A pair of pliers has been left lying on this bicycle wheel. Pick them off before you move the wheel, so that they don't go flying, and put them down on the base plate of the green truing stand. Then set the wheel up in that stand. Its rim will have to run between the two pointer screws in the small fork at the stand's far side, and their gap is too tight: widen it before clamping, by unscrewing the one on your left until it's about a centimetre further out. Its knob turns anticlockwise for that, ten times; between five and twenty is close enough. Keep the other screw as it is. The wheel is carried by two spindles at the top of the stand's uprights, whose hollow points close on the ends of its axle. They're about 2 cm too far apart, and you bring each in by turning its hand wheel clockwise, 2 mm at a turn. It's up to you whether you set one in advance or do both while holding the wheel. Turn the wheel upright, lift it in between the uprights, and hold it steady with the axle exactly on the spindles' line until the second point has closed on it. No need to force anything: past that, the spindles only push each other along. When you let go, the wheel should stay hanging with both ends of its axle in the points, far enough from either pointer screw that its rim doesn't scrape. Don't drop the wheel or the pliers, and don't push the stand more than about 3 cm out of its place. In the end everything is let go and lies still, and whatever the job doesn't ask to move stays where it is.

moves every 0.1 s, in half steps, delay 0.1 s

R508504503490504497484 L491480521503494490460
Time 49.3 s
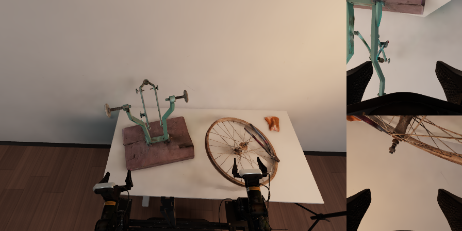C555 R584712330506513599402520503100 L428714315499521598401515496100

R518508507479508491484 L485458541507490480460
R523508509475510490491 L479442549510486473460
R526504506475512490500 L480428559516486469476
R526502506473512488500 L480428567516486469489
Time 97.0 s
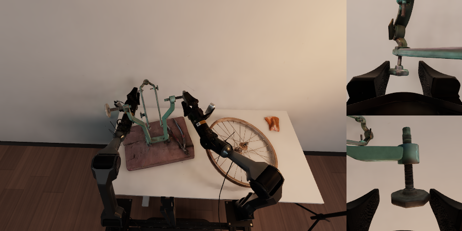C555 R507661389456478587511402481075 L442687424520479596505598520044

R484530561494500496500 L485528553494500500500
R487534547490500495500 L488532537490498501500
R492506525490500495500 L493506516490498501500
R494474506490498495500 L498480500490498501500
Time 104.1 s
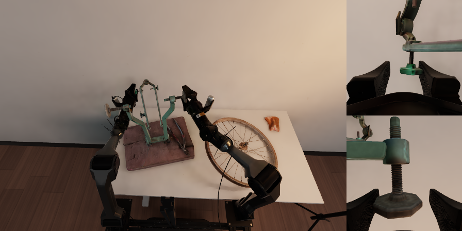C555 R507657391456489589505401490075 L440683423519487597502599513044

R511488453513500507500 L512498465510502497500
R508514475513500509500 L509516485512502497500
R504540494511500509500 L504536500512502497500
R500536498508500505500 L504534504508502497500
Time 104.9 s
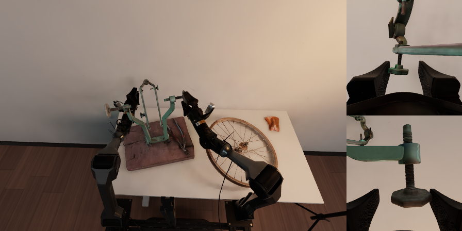C555 R507661388457480588510402483075 L442687423520480596504598520044

R484526555494498496500 L488528555492500501500
R488488533492498495500 L492496533490498501500
R493448509490498495500 L497462510490498501500
R500442472492498495500 L506456476492500501500
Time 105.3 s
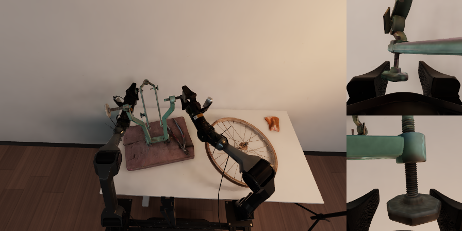C555 R505659396456481588509402483075 L440686430519482596504598518044

R510440443 L513452447
R512452433 L514462437
R511460431506500504500 L516478441
R514464433508500505500 L516478443508500497500
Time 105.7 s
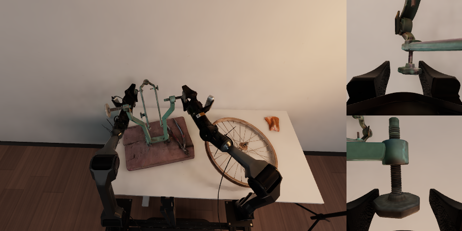C555 R507657390455489589505401490075 L440683423519487597502599512044

R511490455511500507500 L512500465510500495500
R509516477513500509500 L507518486512500495500
R504540494513502509500 L504536502512502497500
R500536498508500505500 L504534504508502499500
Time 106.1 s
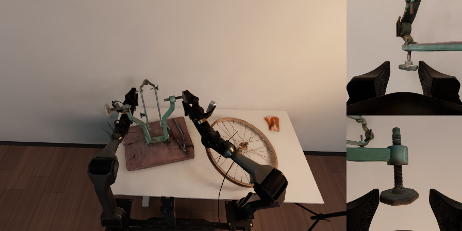C555 R508658385456485589508401487075 L441684418519484597503599515044

R488542525 L498542530
R481544549 L490542555
R482542561 L488538563
R482534561 L488534561
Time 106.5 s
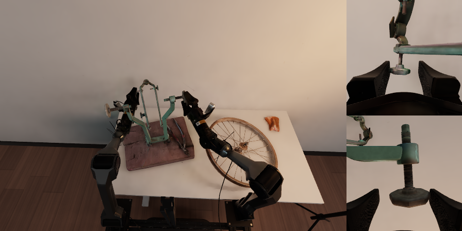C555 R507661389457478588511402481075 L441687424520479596504598521044

R482532557494498496500 L488528555492500499500
R486490533492498495500 L492492533490500499500
R490446507492498495500 L497462510488500501500
R498438472494498494500 L504458476492500501500
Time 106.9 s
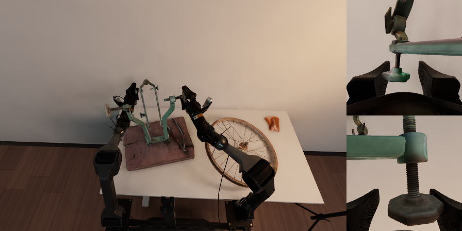C555 R506660396456480588510402483075 L440686430520480596505598519044

R510438441 L512452445
R511452431 L514464437
R511462431 L514478441
R514464433508500505500 L514480445508500497500
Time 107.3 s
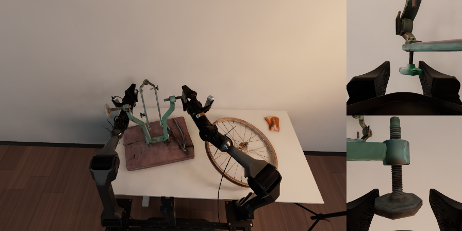C555 R507657389455489589505401490075 L441684422519488597502599512044

R511488453511500507500 L512498465510500497500
R509518477511502509500 L507518486512500497500
R504540494511502509500 L504536502510500497500
R500536498508500505500 L504534504508502497500
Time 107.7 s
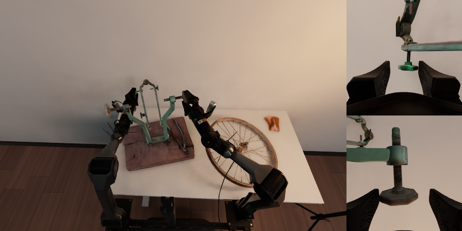C555 R509658385457484589509401486075 L441685418519483597503599516044

R488542525 L498540530
R481544549 L491542553
R480544561 L488538563
R482534559 L488532559
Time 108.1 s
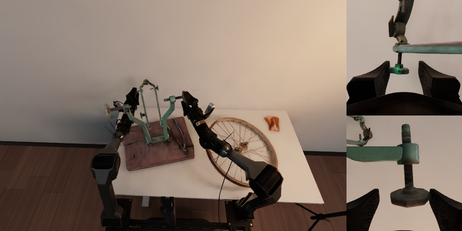C555 R507661389457478588511402481075 L441687424520479596505598521044

R482530557494498494500 L488526555492500501500
R485534541491498493500 L491532541488500501500
R487504519489498493500 L495508520488498501500
R492472501492498495500 L500482502490498501500
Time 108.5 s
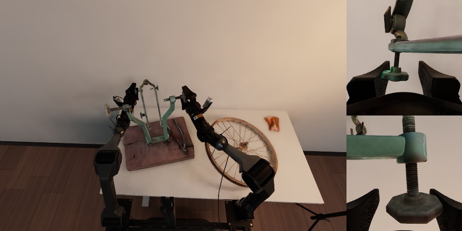C555 R506660395457478588511403481075 L440686430520479596505598521044

R492476499492498495500 L500482498492500501500
R496480494 L500486498
R498490494 L502492500
R498498496
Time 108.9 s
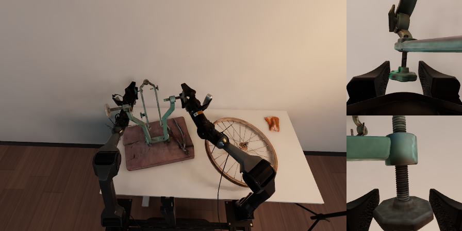C555 R505658396456483588509402485075 L439684430520483597504598517044

R498498496
R496498494
R498498496
hold
hold
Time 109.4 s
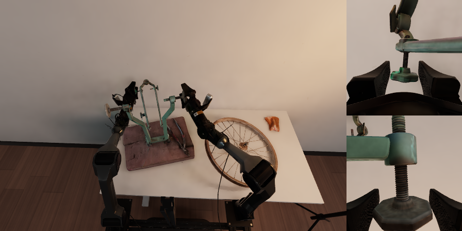C555 R505657396456483588509402485075 L440684430520483596504598517044

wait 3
R500490496 L500492500
R500478496 L502484498
R506466470 L506476472
R510456445 L512468445
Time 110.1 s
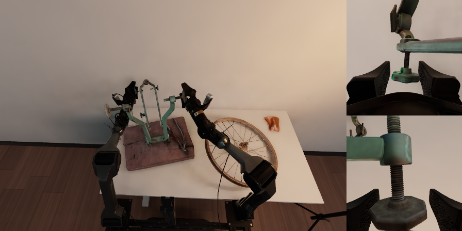C555 R506656395456483588509401486075 L439683430520483597504599516044

R514456437 L514466435
R516462437506500504500 L516478439
R518462437511500507500 L516480443508500497500
R515486459513502507500 L512498463512500497500
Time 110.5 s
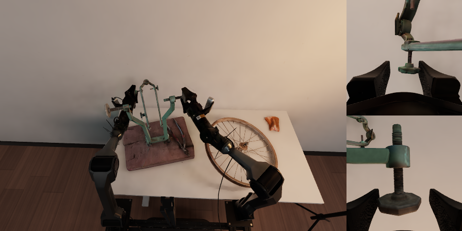C555 R506658388454490588505401491075 L441684421519488597503599512044

R511514483513504507500 L507518484512500497500
R508540501511504507500 L504538498510500497500
R502538506508502503500 L502536502506500500500
R492544533 L496542526
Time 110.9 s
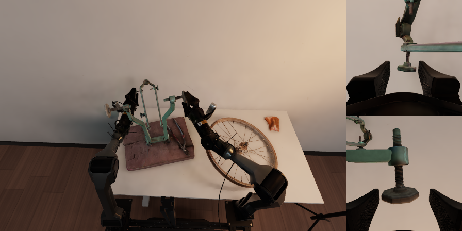C555 R508659384456483588509401486075 L441686419519483597504599517044

R486544557 L491538551
R486544567 L486536561
R486532567 L488534559
R486530563494500496500 L485530553492500501500
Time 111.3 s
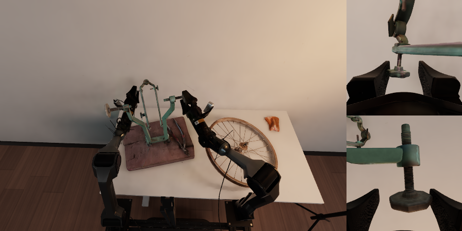C555 R506661390456478587512402481075 L441686425520478596504598522044

R493490541492500495500 L490494531490500501500
R497448516491500493500 L495460508490500501500
R505440480493500492500 L504458472490498501500
R517440449 L510454443
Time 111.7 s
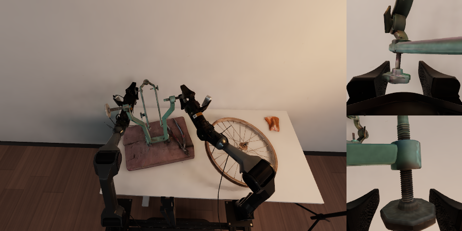C555 R505657395455482587510402484075 L440685430520482596504598517044

R518454439 L512460435
R520460439 L514478439
R520466441508502505500 L514480443508500497500
R517488461511504507500 L510500463510500497500
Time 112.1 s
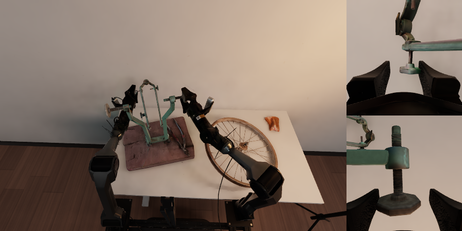C555 R506657387454489588505401491075 L441684421519488597503599512044

R513514483513504509500 L507520484512502497500
R510536501513504507500 L504538498510502497500
R504534506508502503500 L502534500506500498500
R492542533 L494540526
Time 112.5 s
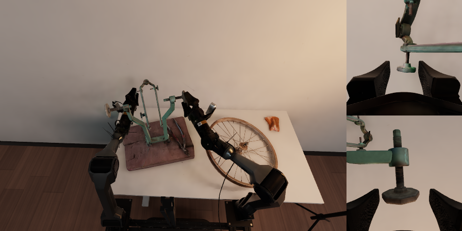C555 R508660383455483588510402486075 L442687419520483596504599517044

R486544557 L487538551
R486544567 L486536561
R488532567 L488534559
R488526563 L485530553492500501500
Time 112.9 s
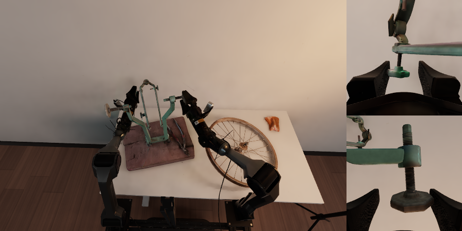C555 R506661390456479587511402482075 L441686425520478596505598521044

R493486541494500494500 L490494531490500503500
R497446516492500495500 L495462508488500503500
R505440478494500494500 L502460474490498501500
R517440449 L510452443
